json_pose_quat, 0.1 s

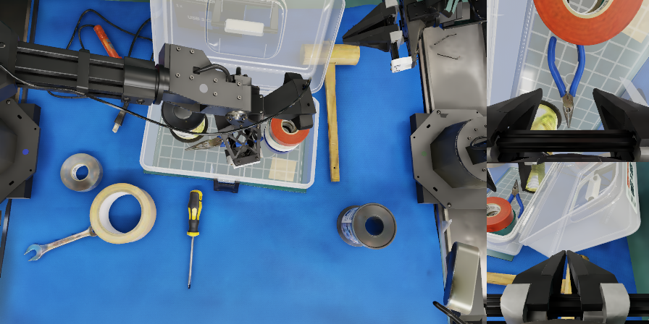R 197 -213 134, -8 91 -42, 99 13 9, 0. L 37 -12 61, 6 -3 -100, -97 -24 -5, 59. Camera -136 3 669, 19 -5 -98, 1 -100 5
{"right": {"position": [0.197, -0.213, 0.134], "rotation": [0.378, -0.537, -0.648, -0.385], "gripper": 0.000}, "left": {"position": [0.037, -0.012, 0.061], "rotation": [0.007, -0.788, 0.615, -0.030], "gripper": 0.059}}

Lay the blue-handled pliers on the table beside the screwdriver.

{"left": {"position": [0.038, -0.012, 0.061], "rotation": [0.008, -0.789, 0.614, -0.032], "gripper": 0.060}}
